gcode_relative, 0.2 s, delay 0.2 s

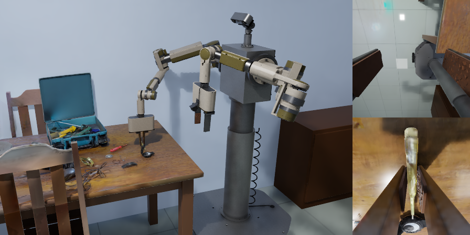R 537 -215 28, 0 0 -100, -100 3 0, 12. L 419 368 341, 2 -2 -100, 1 -100 2, 84. Camera 991 1613 872, -32 -88 -34, -94 34 0

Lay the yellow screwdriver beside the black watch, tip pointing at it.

T1 G91 G1 X0.6 Y-1.6 Z-2.4 A0.0 B0.0 C0.0 S0.0
